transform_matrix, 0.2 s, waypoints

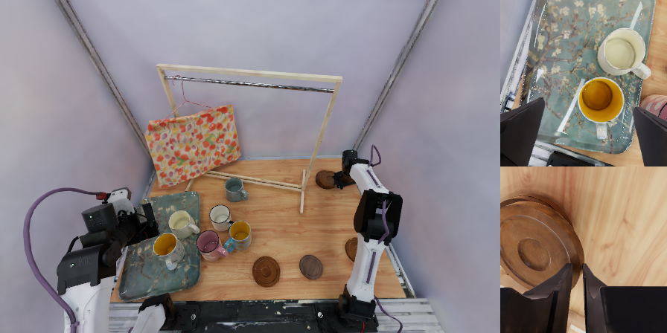R 510 -415 69, 32 -28 -90, -94 -19 -28, 12. L 213 364 281, 72 21 -66, 28 -96 0, 90. Camera -55 1 873, 66 1 -75, -1 -100 -3
right matrix: 0.096 -0.941 0.324 0.510 -0.940 -0.192 -0.282 -0.415 0.327 -0.277 -0.903 0.069; gripper: 0.012
left matrix: 0.633 0.275 0.723 0.213 0.182 -0.961 0.206 0.364 0.752 0.001 -0.659 0.281; gripper: 0.090

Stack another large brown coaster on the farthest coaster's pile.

right matrix: 0.121 -0.916 0.383 0.528 -0.938 -0.232 -0.257 -0.411 0.324 -0.328 -0.887 0.080; gripper: 0.000
left matrix: 0.634 0.274 0.723 0.213 0.181 -0.962 0.206 0.364 0.752 0.001 -0.659 0.281
